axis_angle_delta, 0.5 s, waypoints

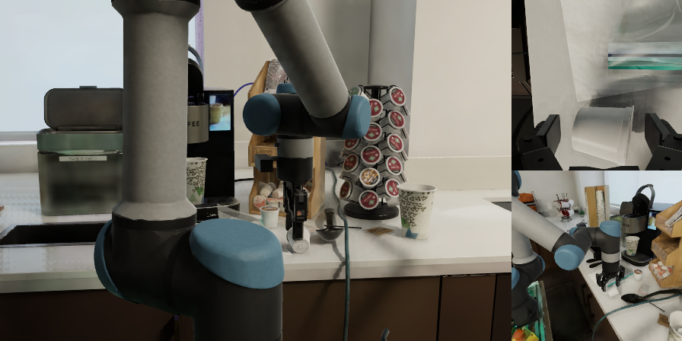R 421 -160 48, -3 0 -100, 100 0 -3, 64. Camera -649 60 383, 97 -13 -19, -13 -99 0

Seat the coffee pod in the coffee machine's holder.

position: 1.8 -0.2 3.7; rotation: -0.22 0.19 -0.96 29.5; gripper: 6.4
